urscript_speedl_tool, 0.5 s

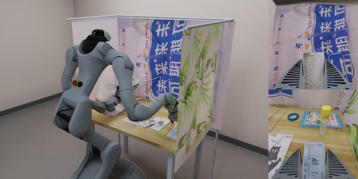R 345 878 1633, 30 77 56, 88 0 -47, 83. L -3 662 1962, 56 -27 79, 82 0 -58, 71. Camera 915, 0 34 94, 100 0 0

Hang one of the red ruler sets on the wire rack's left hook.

speedl(in_tool([0.000, 0.000, 0.000, 0.00, 0.00, 0.00]), a=5) # right
rq_move(81) # right
speedl(in_tool([-0.004, 0.000, 0.020, 0.00, -0.01, 0.00]), a=5) # left
rq_move(113) # left
